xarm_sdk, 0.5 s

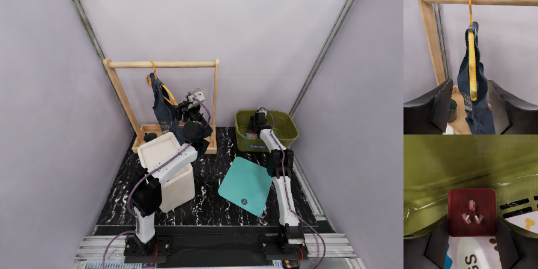R 698 -330 74, 81 -24 -53, -31 -95 -4, 57. L 447 151 467, 77 56 30, 58 -81 0, 49. Camera -115 55 869, 69 0 -73, -1 -100 -1
right.set_servo_cartesian([697.7, -330.2, 74.3, -176.0, -58.0, -21.5])
right.set_gripper_position(560)
left.set_servo_cartesian([446.9, 150.5, 466.7, 0.7, -72.3, -144.9])
left.set_gripper_position(476)

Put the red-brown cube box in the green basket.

right.set_servo_cartesian([697.0, -330.3, 74.0, -176.9, -58.1, -20.7])
right.set_gripper_position(724)
left.set_servo_cartesian([493.7, 179.6, 473.1, 1.3, -71.9, -144.3])
left.set_gripper_position(405)
